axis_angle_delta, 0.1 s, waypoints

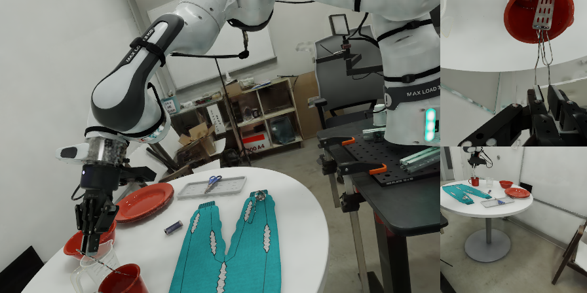R 745 307 185, 22 58 -79, -91 40 3, 14. Camera 346 679 439, 21 -93 -30, -95 -11 -30

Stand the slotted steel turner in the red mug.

position: 1.3 -0.5 -2.4; rotation: -0.76 -0.56 -0.33 2.2; gripper: 0.0
